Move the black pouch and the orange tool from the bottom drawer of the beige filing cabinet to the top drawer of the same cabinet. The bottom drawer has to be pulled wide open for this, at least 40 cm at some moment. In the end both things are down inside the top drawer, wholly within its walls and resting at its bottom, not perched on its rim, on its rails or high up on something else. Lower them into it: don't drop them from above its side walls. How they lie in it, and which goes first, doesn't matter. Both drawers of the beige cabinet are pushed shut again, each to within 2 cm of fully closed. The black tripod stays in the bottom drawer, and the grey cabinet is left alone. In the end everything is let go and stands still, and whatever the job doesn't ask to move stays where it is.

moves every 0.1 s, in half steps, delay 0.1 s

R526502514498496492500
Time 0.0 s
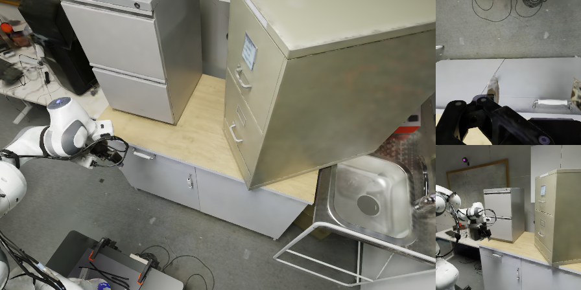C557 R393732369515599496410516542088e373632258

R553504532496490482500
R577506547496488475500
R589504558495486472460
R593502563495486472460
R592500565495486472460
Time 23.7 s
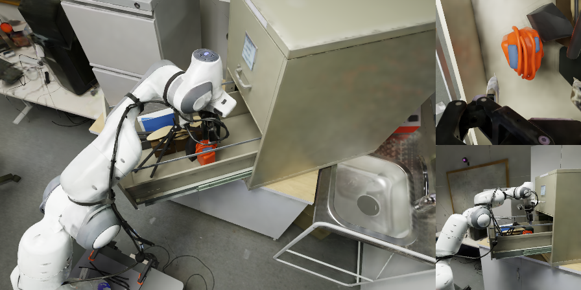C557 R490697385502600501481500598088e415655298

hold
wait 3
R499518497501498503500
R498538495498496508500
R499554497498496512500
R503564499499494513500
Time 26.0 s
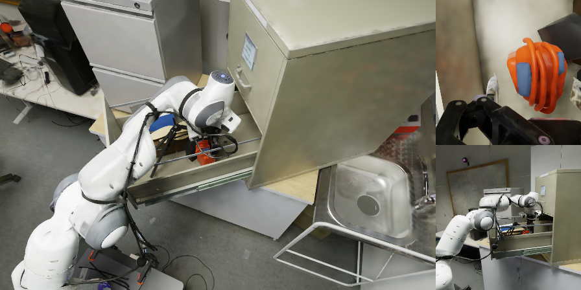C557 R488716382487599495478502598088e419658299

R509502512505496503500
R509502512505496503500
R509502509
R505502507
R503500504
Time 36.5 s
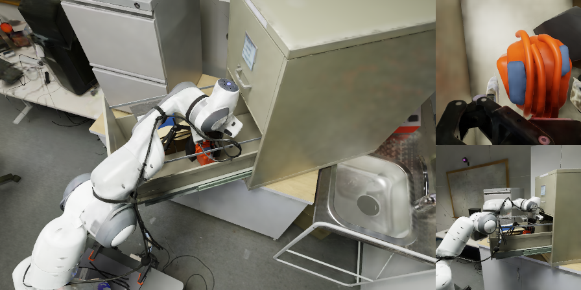C557 R488726385482598496476500597088e422663301

R492508493
R494502494
R494500494
R496500495
R493502492
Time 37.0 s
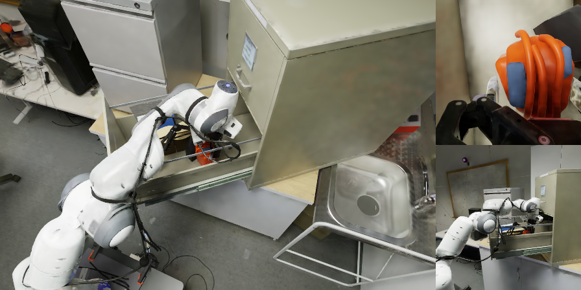C557 R488726386483599497477499597088e421661300

R491508491
R493514492
R497514494
R499512497
R503506499
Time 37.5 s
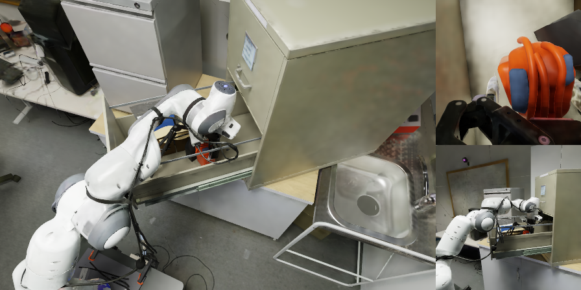C557 R486727385483599497477499597088e420659299

hold
R504498502
R504498502
R504498502
R504498502
R504498502
R504498502
R504498502
R504498502
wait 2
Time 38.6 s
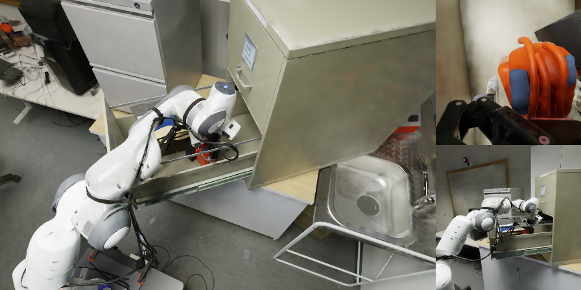C557 R487727385483599497476499597088e420659299

hold
hold
hold
R501502498498500499460
R501502498498500499460
R500502500500500500460
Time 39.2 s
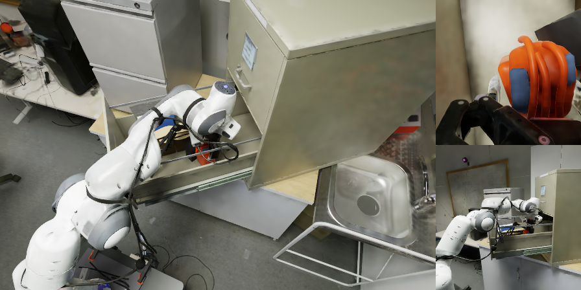C557 R487727385484599497476499597083e420659299

R500502500500500500460
R500502500500500500460
R500502500500500500460
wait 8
R503484499
R507466499
R510444499
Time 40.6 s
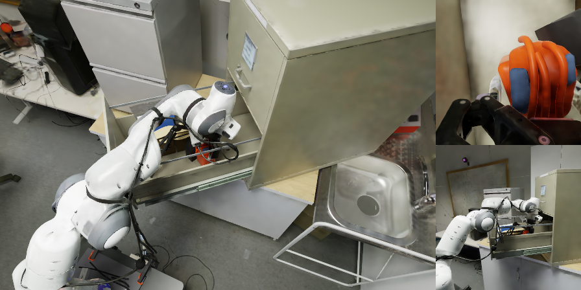C557 R487727385484599497476499597083e420659299

R513424498500500496490
R508394498505500487490
R501372498507500479490
R482346492507500474490
R462324486509500471490
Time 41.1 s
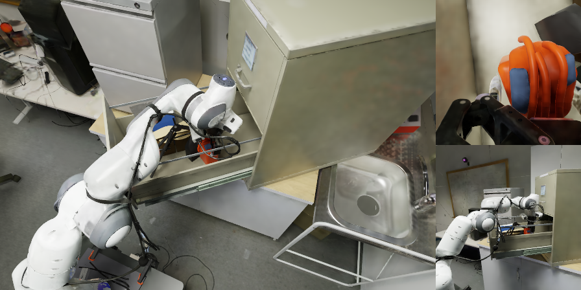C557 R490716385491600497475500597083e418658299

R462356486507502479490
R453354478507504479490
R447354471507506479490
R456344460507500472490
R463332452507492467490
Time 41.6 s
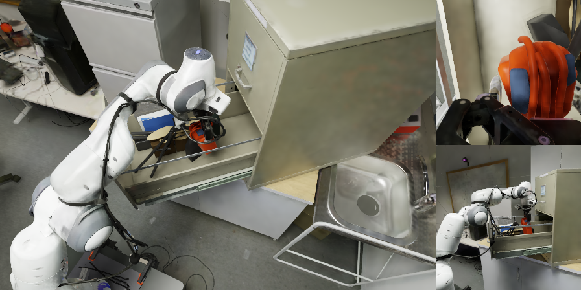C557 R485692385506600501473500596083e410650294

R472370455506494476490
R478414465506496485490
R485456473504498493490
R493480480
R496486486
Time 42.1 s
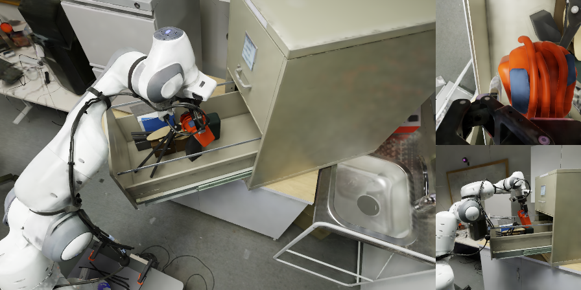C557 R482678381515599503471501596083e404643288

R496480491
R495474493505498496490
R495474493
R496482495
R498494499
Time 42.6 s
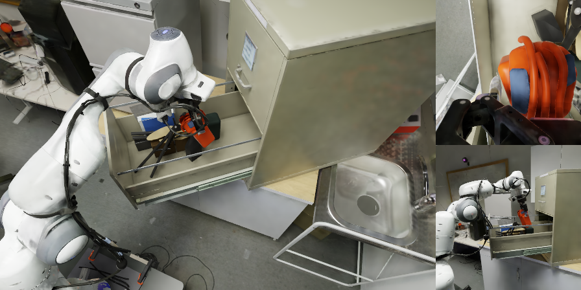C557 R481675379517598505471501596083e402642287

R501504503
R502510505
R503508506
R502504505
R503498504
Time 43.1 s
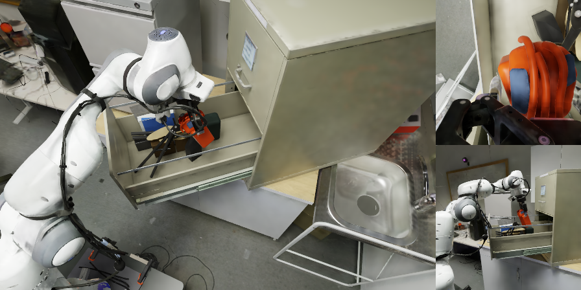C557 R481676379517598505470501596083e402641286

R503498504
R503498504
R503498504
R504498505
R511466492502492485490
R518434480500484470490
R510412469501476462460
R493410459499472461460
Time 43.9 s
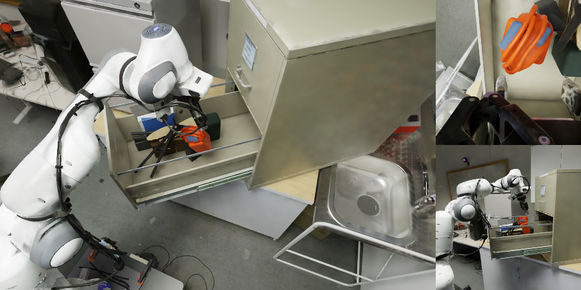C557 R486666379530595508465503594062e400640283

R462434461496464466460
R500500500500500500460
R500500500500500500460
R513522505498504504465
R512526507497504505474
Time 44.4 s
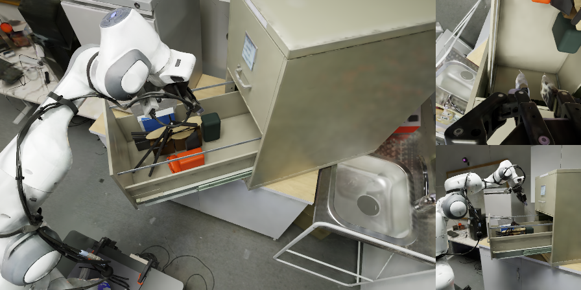C557 R484652377541590514457506590016e394636277

R506528506497502505484
R505528503497502505494
R504528502497502505500
R504528502497502505500
R502526501497502505500
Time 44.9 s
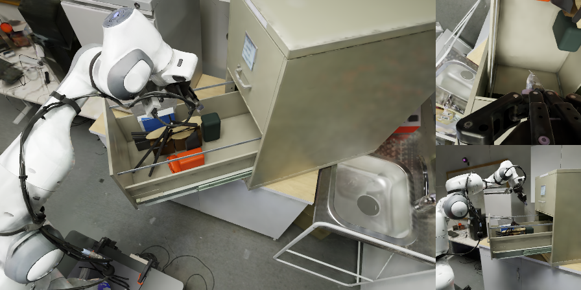C557 R486653377541590513458506590000e395637278

R499520502
R495510502
R490502501
R488498500
R491496500
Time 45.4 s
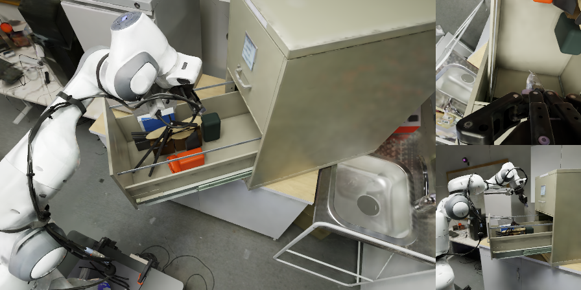C557 R486656378540591513458506590000e396637279

R493496496
R496498495
R497500494
R497500494
R497500496
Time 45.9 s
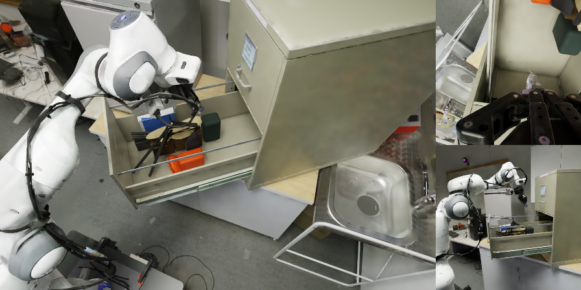C557 R486656378540591513458506591000e395637279

hold
hold
hold
hold
R476522494497502510540
R452540487495506522540
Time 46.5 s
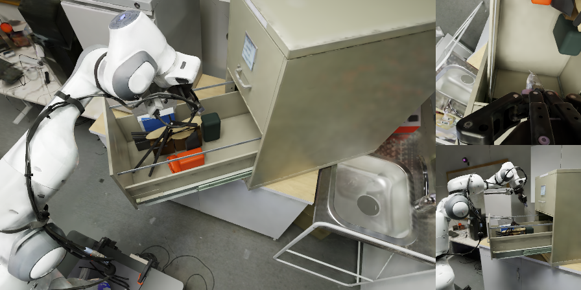C557 R485656377538592512458506591003e395637279

R440552485493506528540
R435562485493508530536
R434568487492508532526
R435574485492508532517
R445582488491508529508
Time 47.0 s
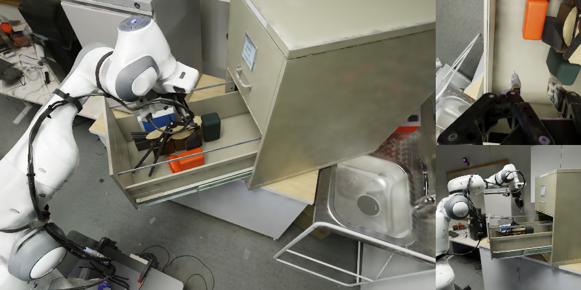C557 R472667374519598506462502592049e395637279

R456588489492508527500
R465592490494510524500
R477574492495508518500
R488568493495508513500
R497558496497506510500
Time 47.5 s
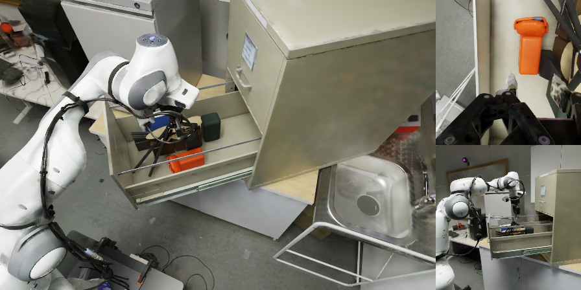C557 R464681373504600500466501594049e395637279

R501554498500506509500
R506548501502504505500
R509542505503504504500
R511536506
R510532508504504502500
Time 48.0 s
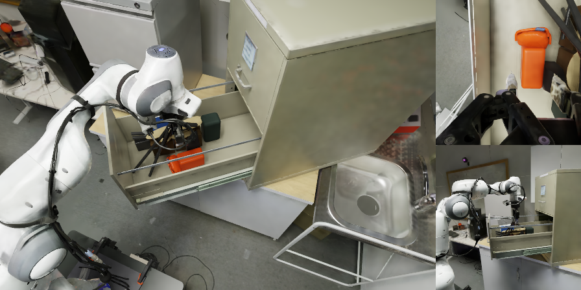C557 R462688372499600498467502594049e396637279

R510530508
R512528507502504501500
R512528507
R512524507
R514518508
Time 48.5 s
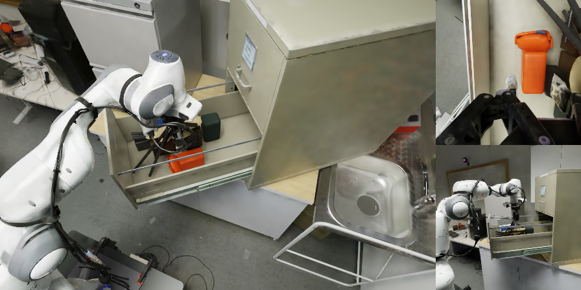C557 R461692372497600497468502595049e396637279

R514514508
R513510509
R513510509
R514510508
R512508507
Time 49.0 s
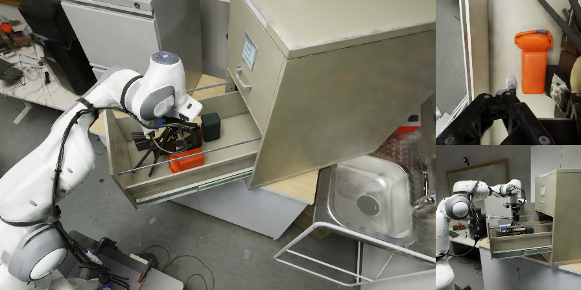C557 R462693372498600498468502595049e396637279

R507506504
R503502504
hold
hold
hold
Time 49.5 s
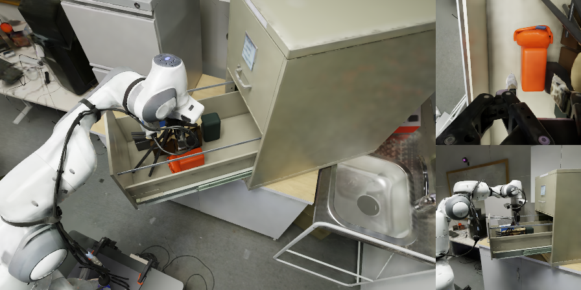C557 R463694373498600499469501595049e396637279

hold
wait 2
R502530501502500501500
R501560503
R499576502501498503500
R496588498501496503513
